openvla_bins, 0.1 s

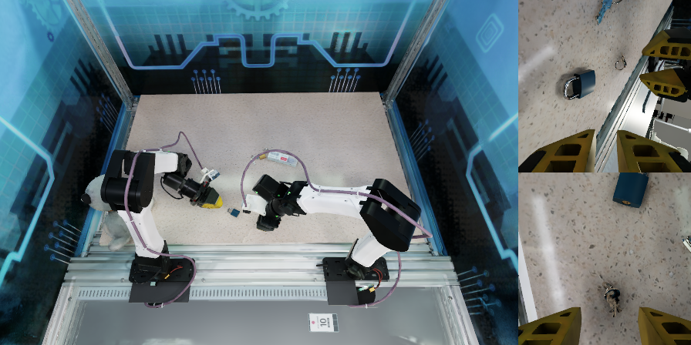R 11 155 952, -38 40 83, 20 -84 50, 35. L -138 110 964, 82 51 25, 45 -31 -84, 13. Camera 946, -1 -51 -86

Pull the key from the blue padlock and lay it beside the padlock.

128 129 130 128 127 126 99 128 128 128 128 128 128 32
